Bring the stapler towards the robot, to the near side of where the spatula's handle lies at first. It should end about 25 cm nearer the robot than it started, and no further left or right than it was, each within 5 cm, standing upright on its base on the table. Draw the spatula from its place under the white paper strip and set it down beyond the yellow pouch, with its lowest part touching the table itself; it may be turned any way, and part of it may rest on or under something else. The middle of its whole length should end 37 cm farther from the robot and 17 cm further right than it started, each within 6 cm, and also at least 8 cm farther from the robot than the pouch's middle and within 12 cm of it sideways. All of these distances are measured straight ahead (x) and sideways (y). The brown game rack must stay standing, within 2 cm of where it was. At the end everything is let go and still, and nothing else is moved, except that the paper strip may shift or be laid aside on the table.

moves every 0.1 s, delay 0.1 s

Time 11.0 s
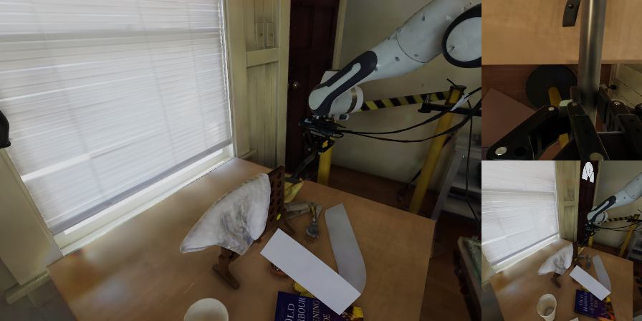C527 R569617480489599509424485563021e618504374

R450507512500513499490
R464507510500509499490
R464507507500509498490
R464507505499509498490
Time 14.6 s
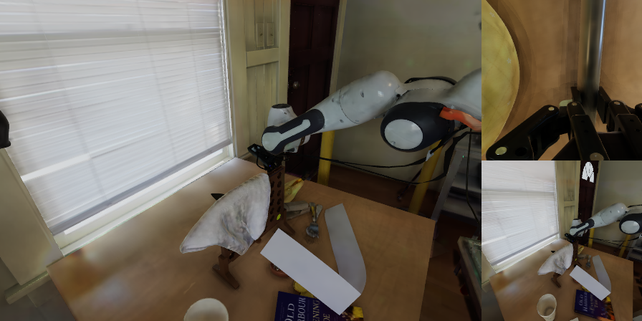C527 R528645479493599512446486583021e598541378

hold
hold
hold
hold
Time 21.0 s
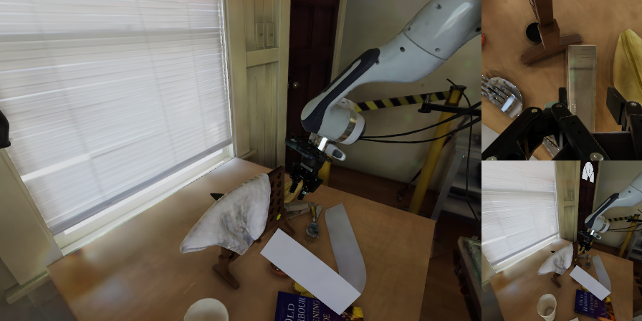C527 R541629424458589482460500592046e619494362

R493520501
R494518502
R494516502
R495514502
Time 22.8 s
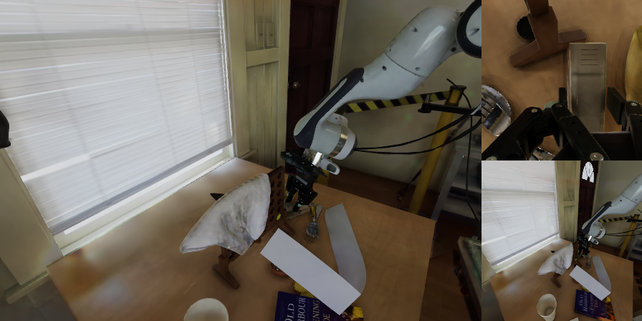C527 R538639423458589482460500592046e614500367

hold
hold
R500499500500499500460
R500499500500499500460
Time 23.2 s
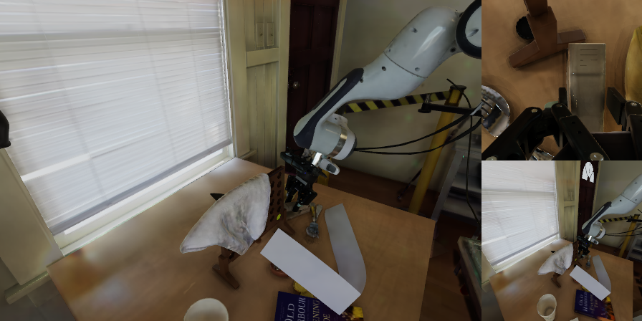C527 R538639423458589482460500592042e614500367

R501500500500499500460
R501500499500500499465
R501500499500500499466
R501500499500500499466
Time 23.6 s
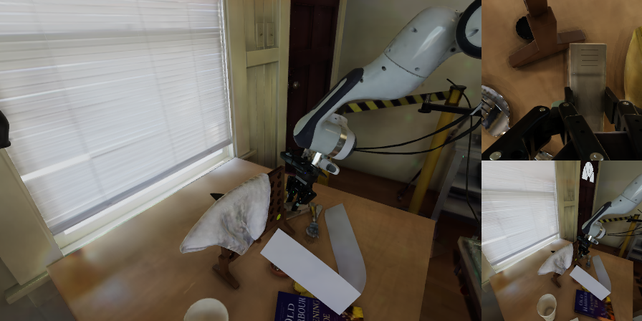C527 R538639424458589482460500592034e614500367

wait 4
R505482501
R508464502
R512447503
R515433502
R514445497
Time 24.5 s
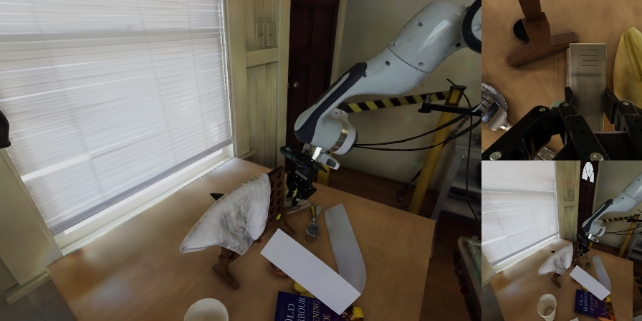C527 R538631427458589483459498591034e616497365

R513462493
R512481489
R510493489497500498490
R509497490497500498490
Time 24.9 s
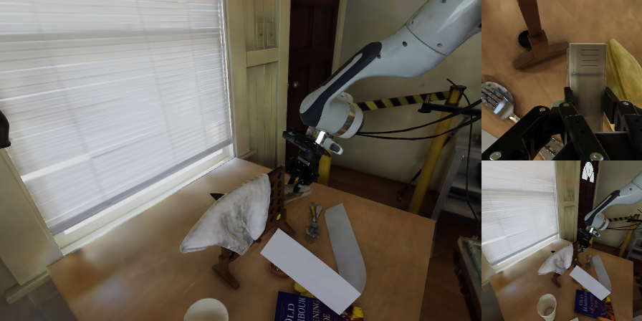C527 R540622427457589483460498591034e620492361

R508496492498500498490
R506495495
R504494497
R502494498
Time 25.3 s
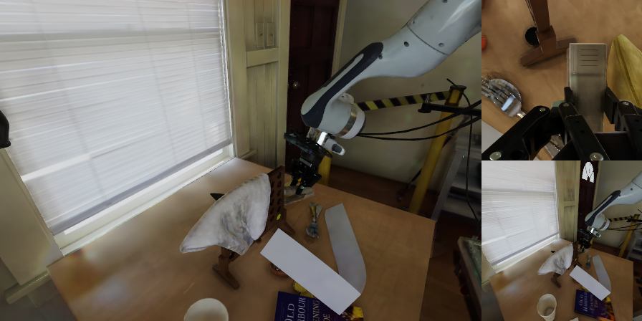C527 R541622425459589482460500591034e620491360

R501496499
hold
hold
R499502500
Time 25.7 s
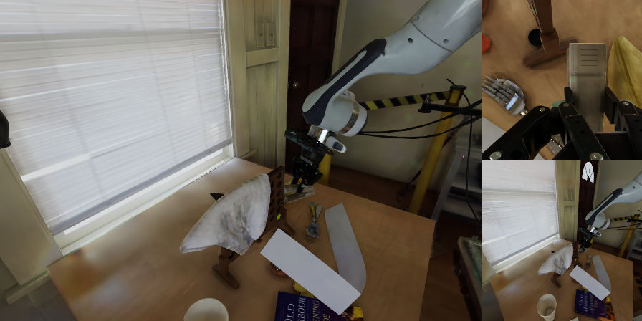C527 R542621425459589482460500592034e621490359

R499502501
R499502501
R499502501
R499502501
R499502501
R499502501
R499502501
R514502498500497500490
R528502495500493500490
R541501493500491500490
R549498491500489501490
R553493489500488502490
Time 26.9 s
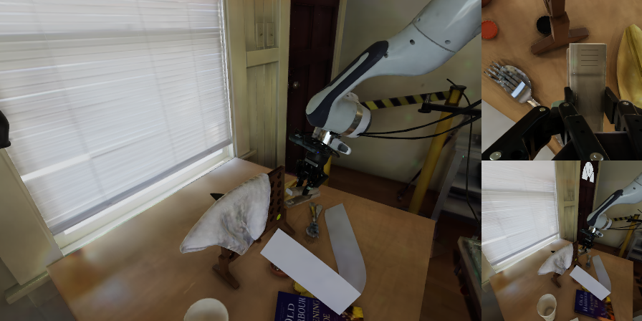C527 R550623424461590479455501589034e623489359

R553490486500487502490
R553489484500487502490
R552489483501487502490
R550490483501488502490
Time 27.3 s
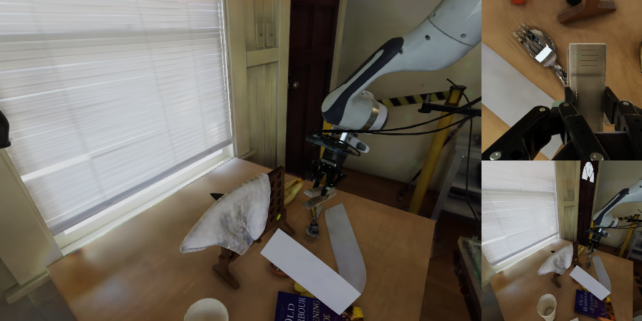C527 R565623421464590475446502584034e628486358

R551491483501487502490
R551491483500487502490
R550491484500487502490
R550491485500488503490
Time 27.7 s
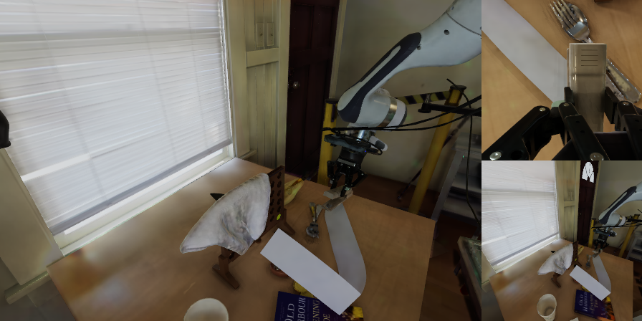C527 R580623418467590471437502578034e634483355

R550492485501487503490
R549492485501487503490
R545503485501488503490
R539513486501490503490
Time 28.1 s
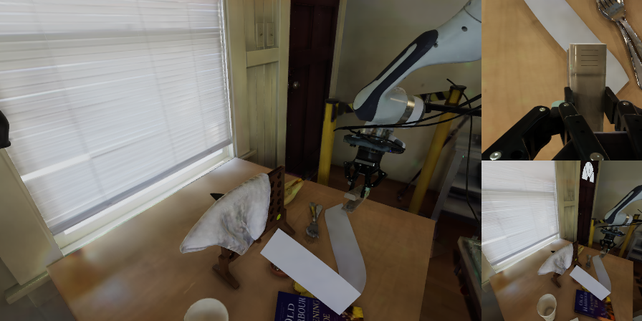C527 R594623415470590467429502571034e638482354

R533521488500491502490
R522517491500493502490
R512520497501495501490
R505522501502496501490
